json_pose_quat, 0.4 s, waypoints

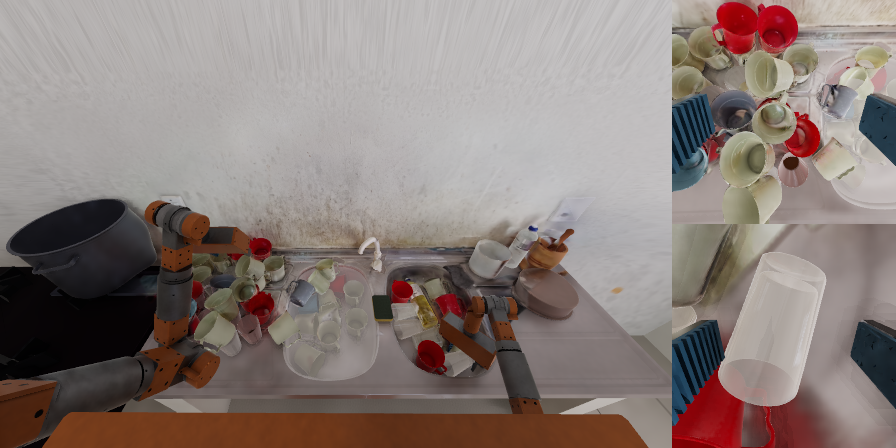R 374 -416 75, -8 -14 -99, -77 -62 15, 76. L 527 319 433, 50 0 -87, 0 -100 0, 88. Base. Camera 56 1 925, 77 1 -63, 1 -100 -1
{"right": {"position": [0.374, -0.416, 0.075], "rotation": [0.082, 0.899, -0.430, -0.007], "gripper": 0.076}, "left": {"position": [0.527, 0.319, 0.433], "rotation": [0.000, 0.966, -0.002, 0.258], "gripper": 0.088}, "base": [0.000, 0.000, 0.000]}

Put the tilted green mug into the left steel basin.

{"right": {"position": [0.374, -0.414, 0.098], "rotation": [0.082, 0.900, -0.429, -0.008], "gripper": 0.088}, "left": {"rotation": [0.000, 0.966, -0.003, 0.258]}}
